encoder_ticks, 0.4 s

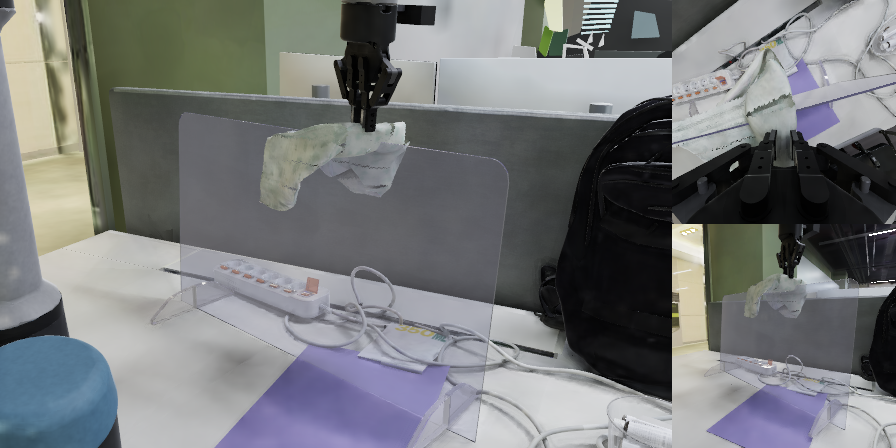R joints -206 -90 85 -85 -87 6, 503 -77 433, 2 5 -100, -52 -85 -5, 14. Camera -283 -409 555, 86 41 -31, 43 -90 0
-292,1019,3020,1083,1060,2111,14

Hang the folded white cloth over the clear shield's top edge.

-292,1019,3021,1083,1060,2111,0
